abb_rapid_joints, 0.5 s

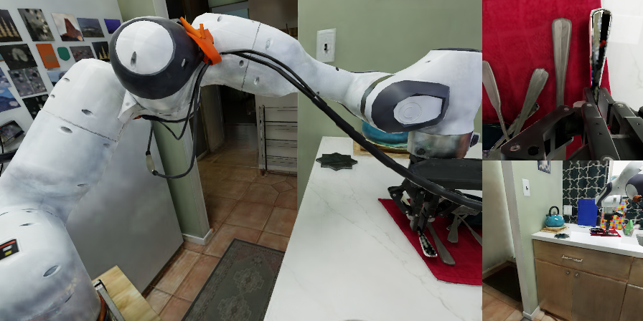R joints -3 42 -45 -83 30 113 -76, 575 -422 33, -1 -3 -100, -41 91 -2, 12. Camera 39 -438 410, 64 64 -42, 67 -74 -10
MoveAbsJ [-2.6,41.6,-45.2,-82.6,30.3,113.1,-76.2], vmax, fine, tool0;
g_MoveTo 12.1;

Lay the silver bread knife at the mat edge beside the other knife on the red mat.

MoveAbsJ [-4.8,43.9,-43.3,-79.9,32.2,112.1,-76.3], vmax, fine, tool0;
g_MoveTo 0.0;
